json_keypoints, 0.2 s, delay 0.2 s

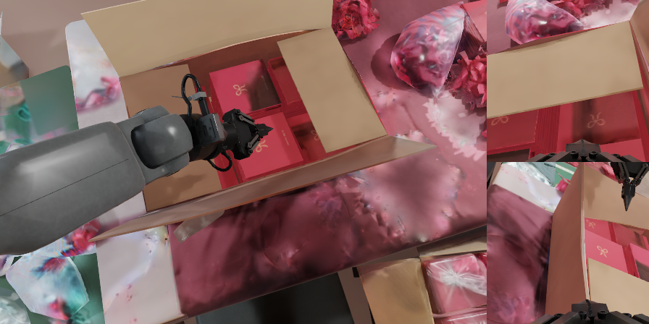R 345 -398 343, 22 84 -50, 86 7 50, 0. L 483 -5 266, 25 -76 -61, -95 -7 -29, 0. Camera 188 154 910, 34 -13 -93, -24 -97 4
{"right": {"points": [317.9, -497.9, 402.7, 336.0, -398.2, 337.7, 353.3, -396.8, 347.7]}, "left": {"points": [453.5, 85.3, 339.4, 473.5, -6.1, 263.6, 492.6, -4.6, 269.4]}}

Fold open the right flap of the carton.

{"right": {"points": [318.2, -497.9, 402.9, 336.3, -398.2, 337.9, 353.5, -396.8, 347.9]}, "left": {"points": [493.4, 26.4, 291.6, 511.3, -64.7, 214.9, 530.6, -63.1, 220.1]}}
